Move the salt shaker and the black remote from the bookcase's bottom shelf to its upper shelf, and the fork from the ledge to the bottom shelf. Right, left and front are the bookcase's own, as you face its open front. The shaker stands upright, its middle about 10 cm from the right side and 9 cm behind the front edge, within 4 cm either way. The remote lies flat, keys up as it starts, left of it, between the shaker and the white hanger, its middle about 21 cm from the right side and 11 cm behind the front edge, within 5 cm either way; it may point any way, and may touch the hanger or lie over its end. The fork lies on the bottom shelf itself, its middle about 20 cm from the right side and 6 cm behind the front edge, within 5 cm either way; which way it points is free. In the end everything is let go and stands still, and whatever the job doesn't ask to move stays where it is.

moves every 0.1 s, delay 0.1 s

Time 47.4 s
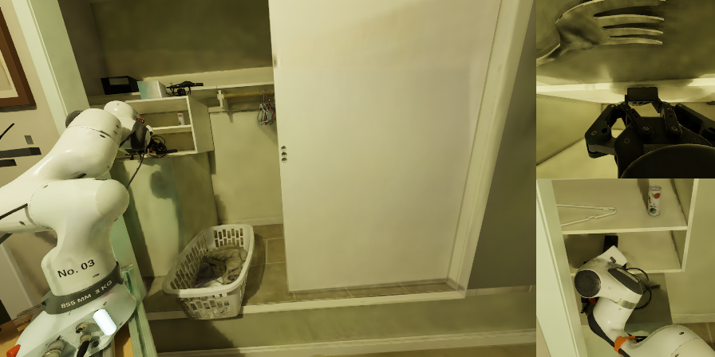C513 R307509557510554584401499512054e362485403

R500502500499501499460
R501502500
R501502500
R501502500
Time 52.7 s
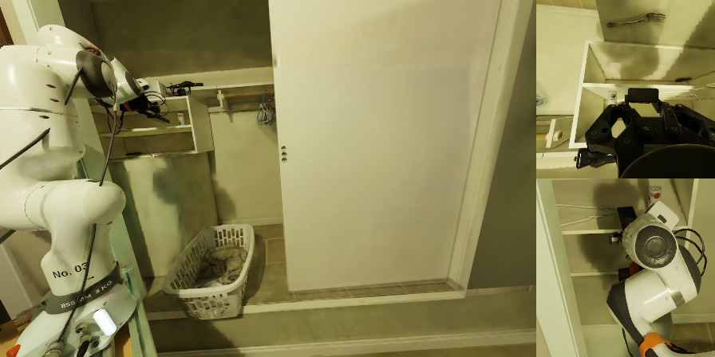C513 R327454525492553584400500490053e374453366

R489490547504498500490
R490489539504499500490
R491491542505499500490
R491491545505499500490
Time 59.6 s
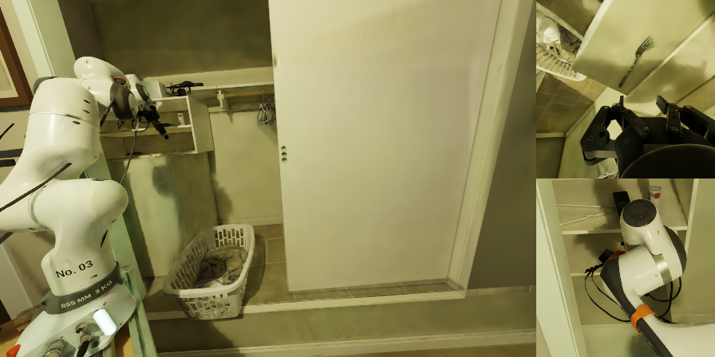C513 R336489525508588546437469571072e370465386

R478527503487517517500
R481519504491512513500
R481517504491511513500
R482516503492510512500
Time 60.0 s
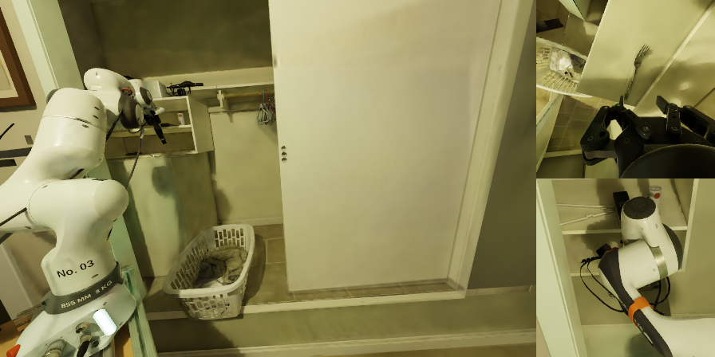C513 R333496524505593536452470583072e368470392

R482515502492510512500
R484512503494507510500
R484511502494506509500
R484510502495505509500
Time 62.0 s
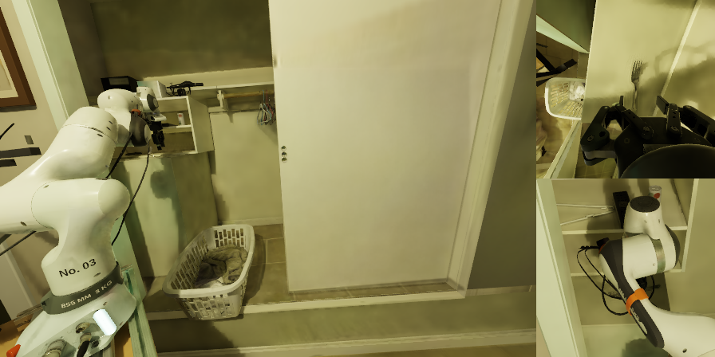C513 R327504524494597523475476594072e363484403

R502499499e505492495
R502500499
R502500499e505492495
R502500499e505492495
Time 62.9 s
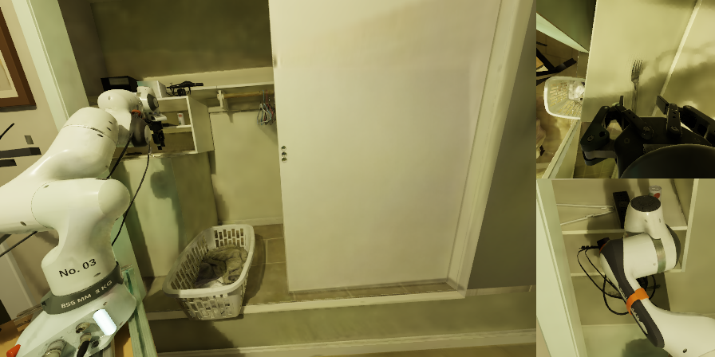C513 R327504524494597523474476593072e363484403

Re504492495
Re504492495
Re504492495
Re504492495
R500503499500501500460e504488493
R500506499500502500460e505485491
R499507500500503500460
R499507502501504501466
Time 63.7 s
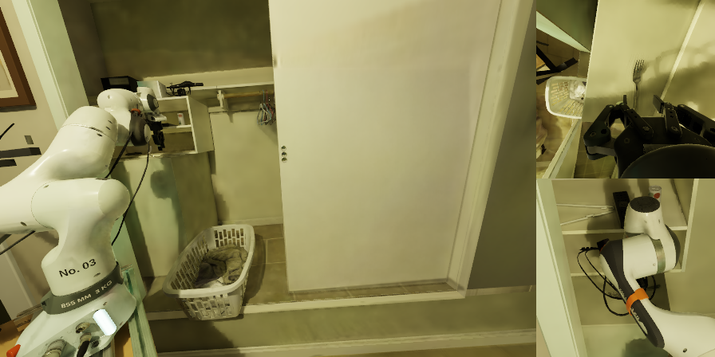C513 R327506523495597522473478594049e364483402

R498508504502505501476
R498508504502505502486
R498508504502505502495
R498508504501505502500
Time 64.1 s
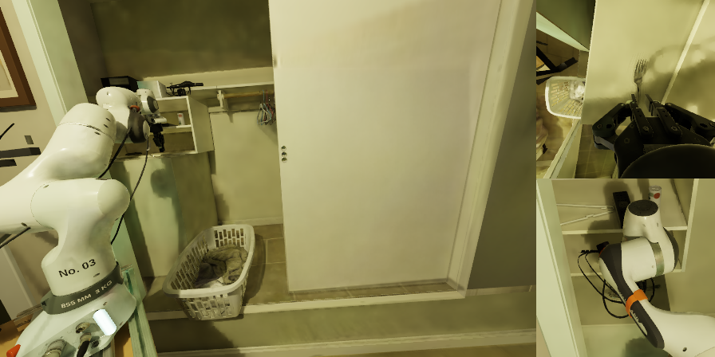C513 R327508524495597522474477594025e365481401

R498506504501505502500
R497507505502505502500
R497507506502505502500
R497506505502504502500
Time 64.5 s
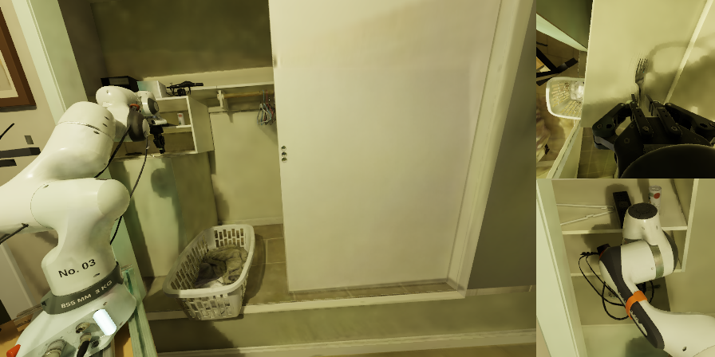C513 R327511524496598522476478594025e365479400

R497506505502504502500
R497506506502504502500
R497507506502504502500
R497507506502503502500
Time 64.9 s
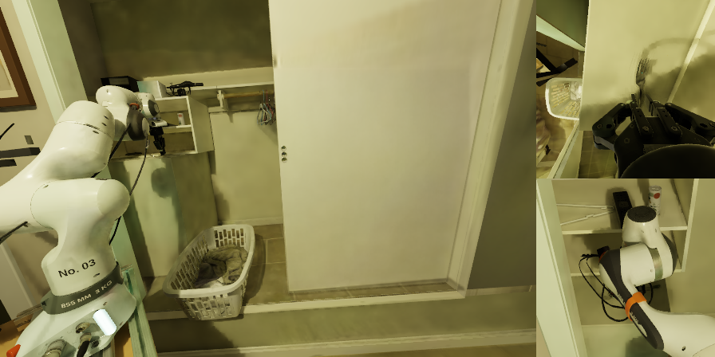C513 R327513524496598521476478595025e365479400

R497508506502503502500
R497508507502503502500
R497508507502503502500
R496508507502503502500
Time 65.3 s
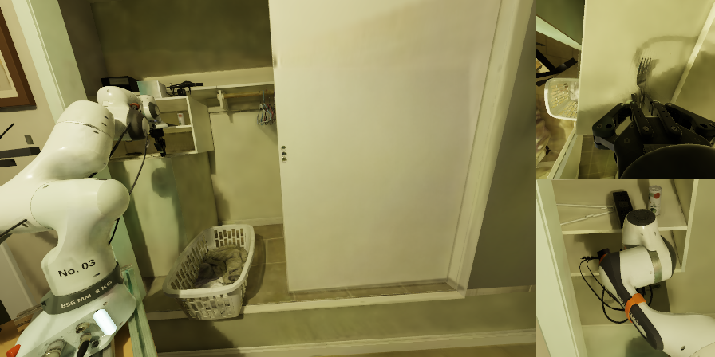C513 R327515525496598521476478595025e366478400

R496508506502503502500
R497508506502503502500
R497508506502503502500
R497508506502503502500
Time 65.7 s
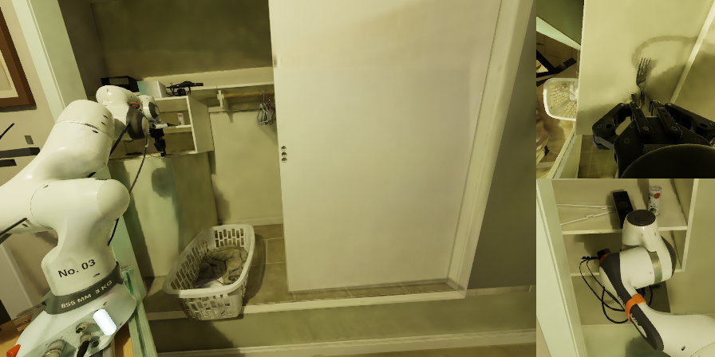C513 R327515525496597522476478594025e366478399

R497508506501503502500
R497508506501503502500
R500500500500500500500
hold
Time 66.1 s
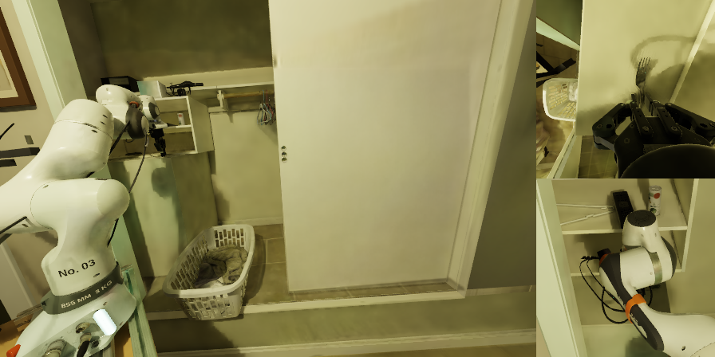C513 R327515525496597523477477595025e366477399

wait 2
R500500500500501501475
R500501500501502502475
R500501500501502502478
R499500501501502502488
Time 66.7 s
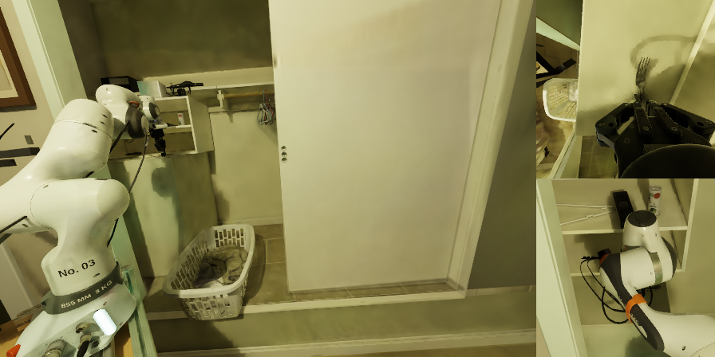C513 R327515525496597523477477595009e366477399

R499500501501502501495
R499500501501502501495
R498500501501502501495
hold
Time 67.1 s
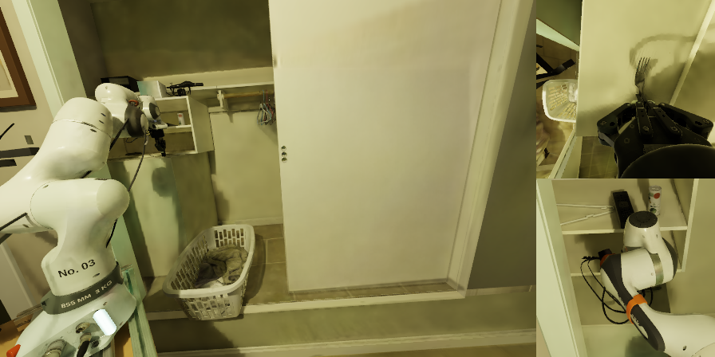C513 R328515525496597523478476595006e367476398

hold
hold
hold
hold
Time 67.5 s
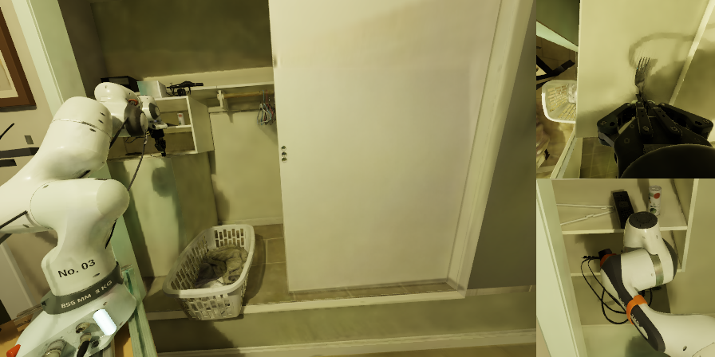C513 R327515525495597524479476595006e367475397

R499496500503500501495
R499492501507499502495
R500485500514499503495
R502478497519499504495
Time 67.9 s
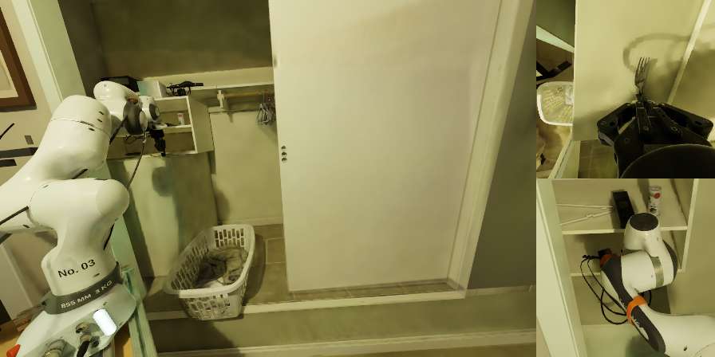C513 R326515527493596528480471594006e368473395

R503474496522498504495
R503473494523498504495
R499479506521497503495
R495487518518496502495
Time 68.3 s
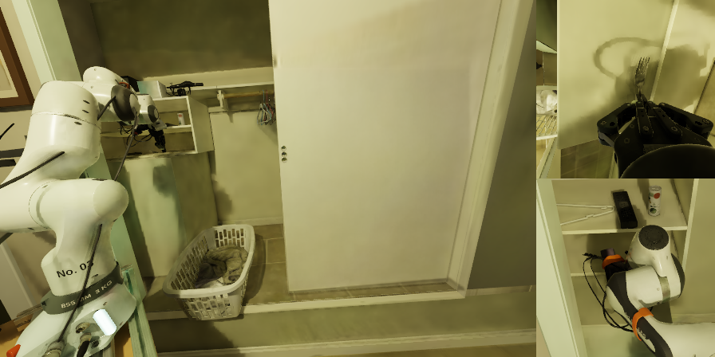C513 R326507531487585552483447583006e371464385

R492492527514496501495
R490496538512496501495
R488496547512495500495
R487496554512495500495
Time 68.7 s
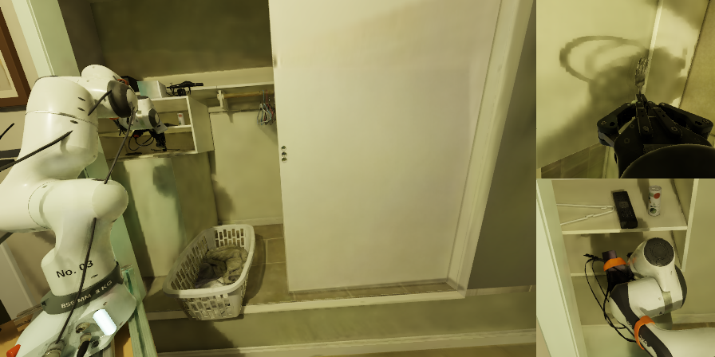C513 R325506536484578560485438577006e372463384

R488494549510495499495
R488495548508495498495
R487494545508495497495
R486493544508495497495
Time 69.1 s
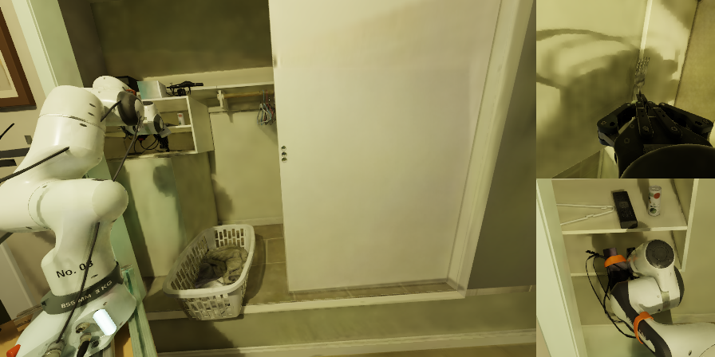C513 R324508545481574565486433573006e371468391

R486494540507496497495
R488494534506496497495
R490495530505497496495
R492495527505497496495
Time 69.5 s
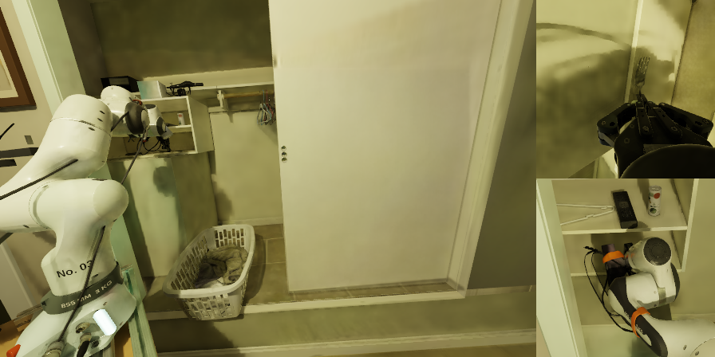C513 R321509553480571567486430570006e370474397

R493496524504497495495
R493497522503497495495
R494497521502497495495
R494498520502497495495
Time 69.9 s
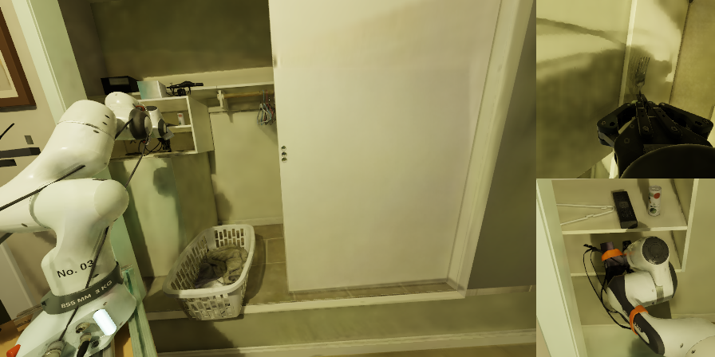C513 R320509557479570568486429569006e368479401

R496497518502497494495
R497497515502498494495
R498497512502498494495
R499496509502498494495
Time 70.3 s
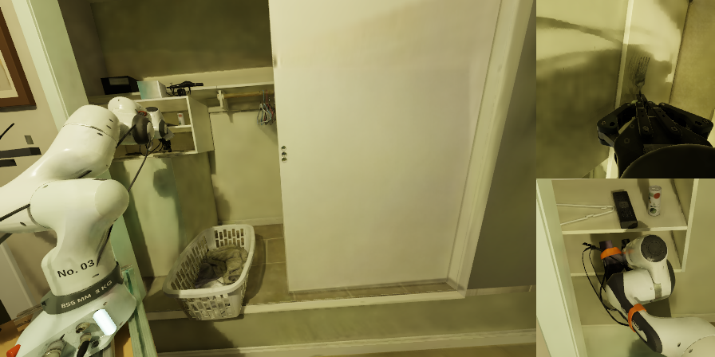C513 R319509560478569569486428568006e367483403

R499496508501498494495
R500496507501498495495
R499492508502498496495
R501491507502499498495
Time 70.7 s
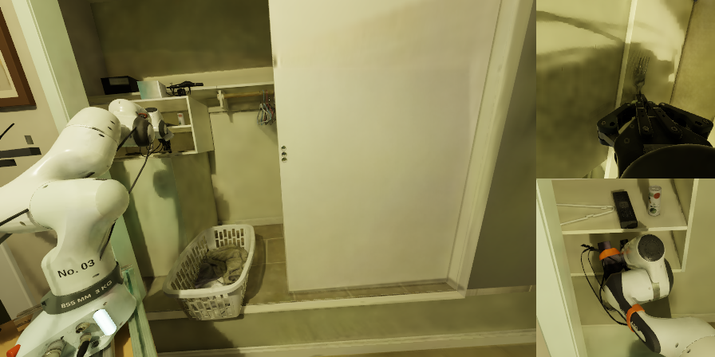C513 R318511560480571568483429568006e366484404

R502491505
R503491504
R503491503
R503491503
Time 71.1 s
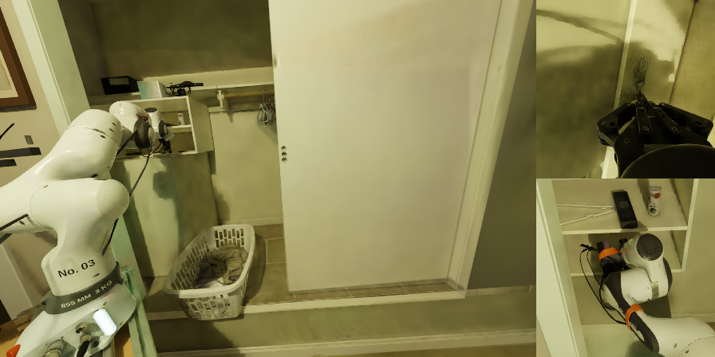C513 R318511561480570568482429568006e366486405

R503491502
R503491502
R503491502
R503491502502500499514
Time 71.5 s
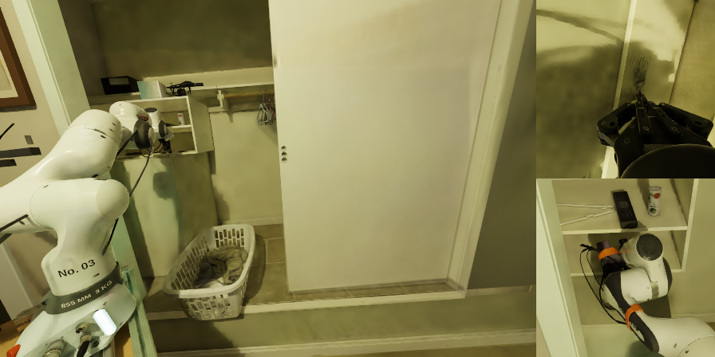C513 R318511561480570568482429568006e366486406

R503491502502500499514
R503491502502500499514
R503493501501500500505
R504494501
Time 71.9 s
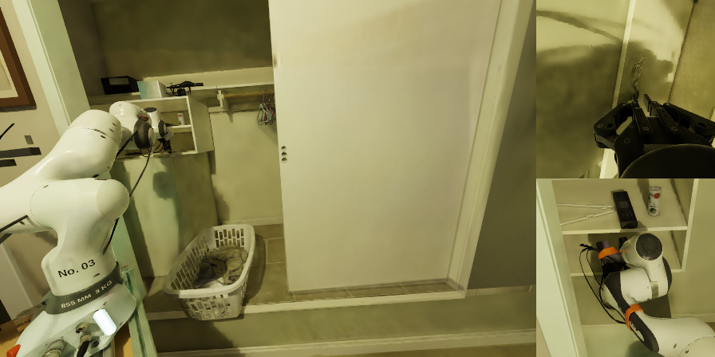C513 R318510561480570569481429567020e366487406

R504494501
R503494501
R503494501
R503494501
R503494501
R502494501
R502490499
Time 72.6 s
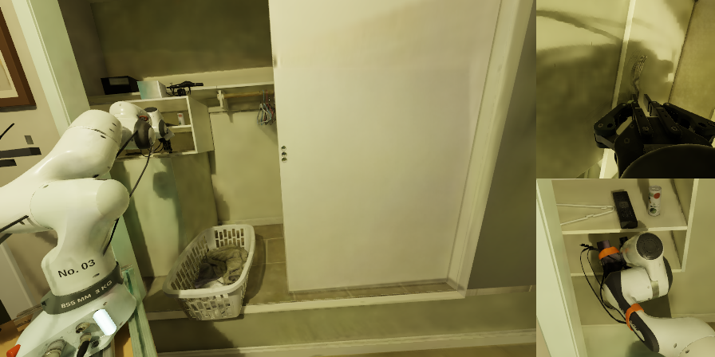C513 R319510562481570568481429568020e366487406

R502486497
R503482489
R504479481
R505482466
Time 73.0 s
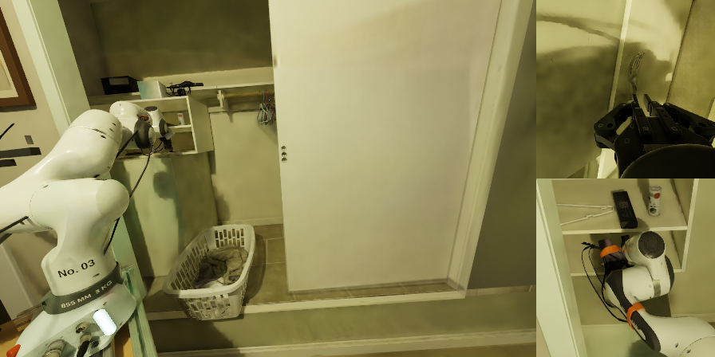C513 R320507562481569569481428567020e366485405

R505486453
R505490442
R505493438
R505496438
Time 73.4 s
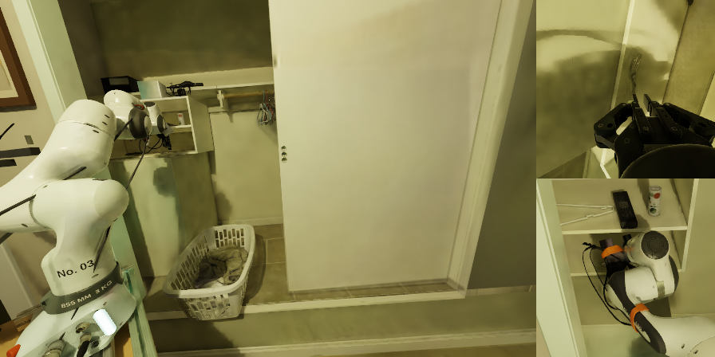C513 R322503555481569570479428566020e369476398

R505496443
R505496450
R504496457500501503500
R503496463500502503500
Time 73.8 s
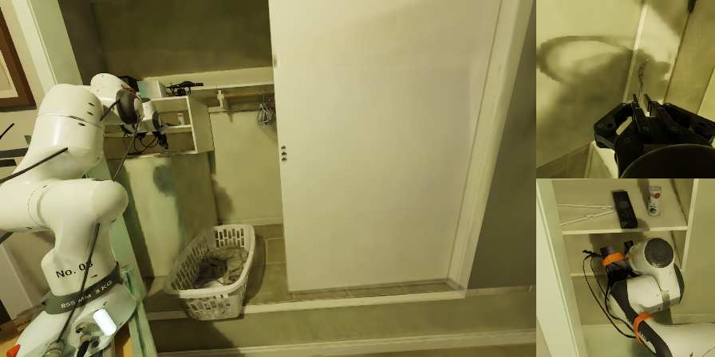C513 R323501544481570569478429567020e372466388

R502496469500502503500
R500496472501502503500
R500495475501502504500
R500495476501502504500
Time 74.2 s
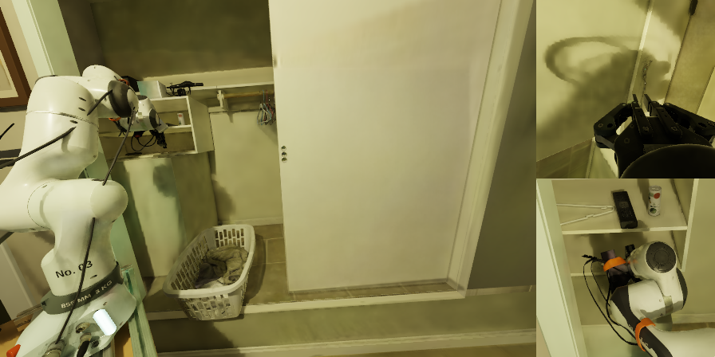C513 R324500538482571568477429567020e372462382

R500495477501502504500
R500495480501501504500
R499496483501501504500
R498497486501501504500
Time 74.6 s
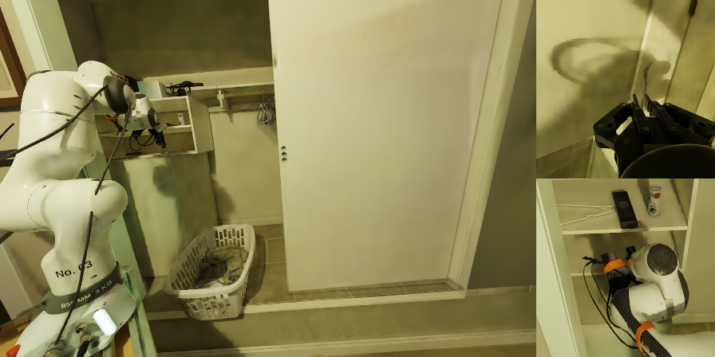C513 R325499536482571568478430567020e373460380

R498498487501501504500
R497498488501501504500
R497498488501501504500
R498500489501501503500
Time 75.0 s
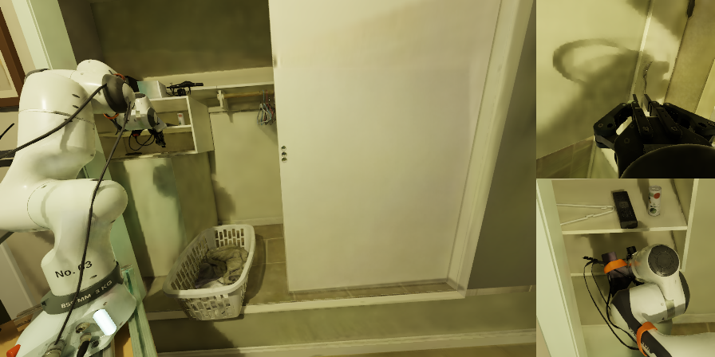C513 R324498535481570569479429567020e373459379

R499503490
R500506493
R501506497
R500504500
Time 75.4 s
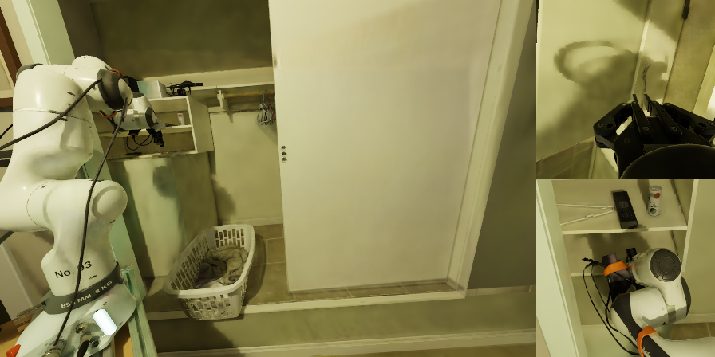C513 R324498532480569569481428567020e373458376

R500502502
R499500503
R499499503
R499499503
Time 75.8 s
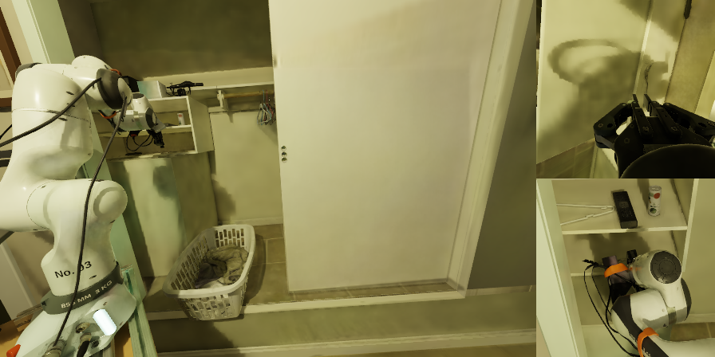C513 R324499532480570569481428567020e373457376

R499499503
R499499503
R499499503
R499499503
R499499503
R499499503
R499499503
R499500503
R499501502
R499501502
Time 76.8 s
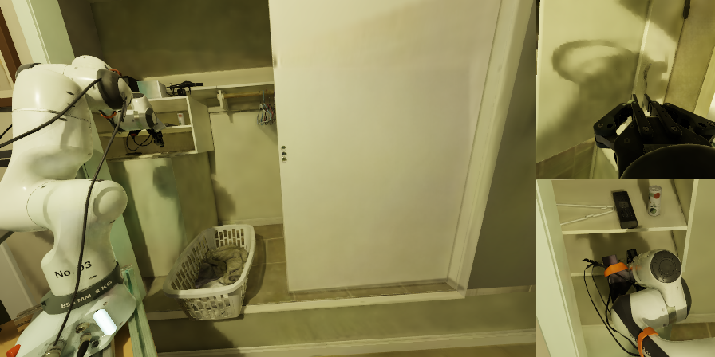C513 R324498532480569569481428567020e373457376

hold
hold
hold
hold
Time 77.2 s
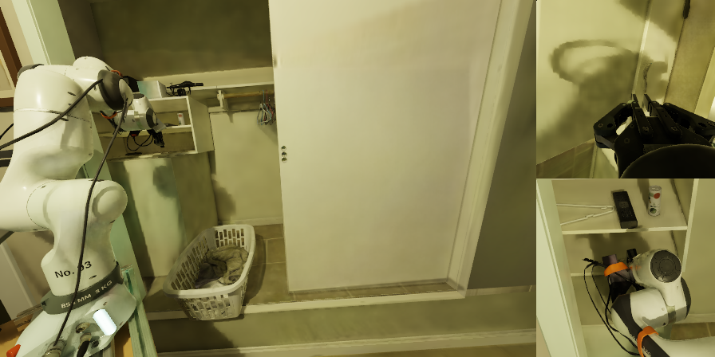C513 R324499533480569569482428567020e373458376

hold
hold
hold
hold
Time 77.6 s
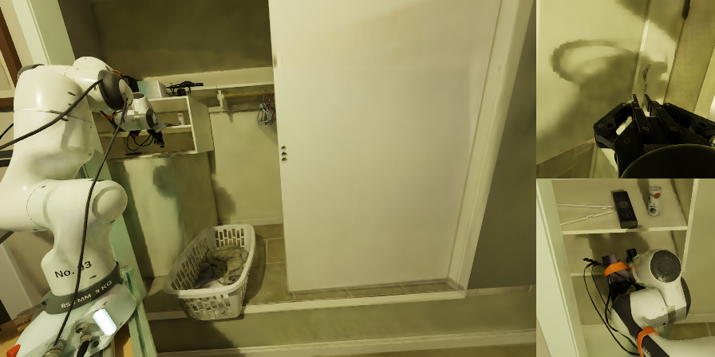C513 R324498533480569569482428567020e373458376

hold
hold
hold
hold
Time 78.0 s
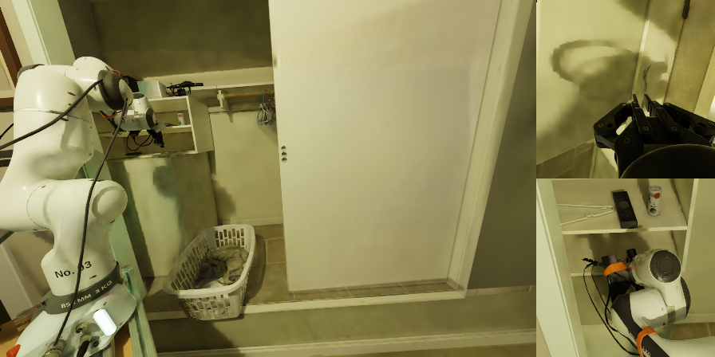C513 R324498532480569569481428567020e373458376

hold
hold
hold
hold
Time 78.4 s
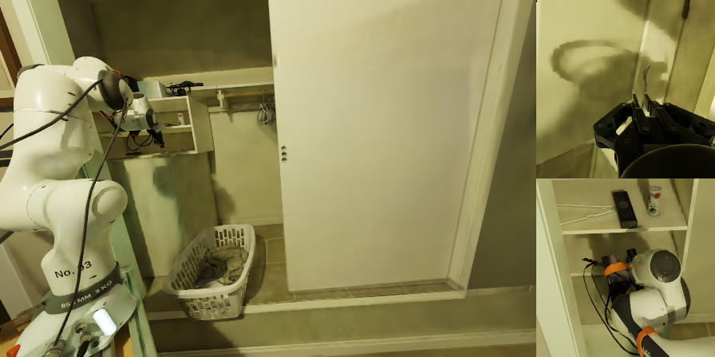C513 R324498532480569569481428567020e373458376

done
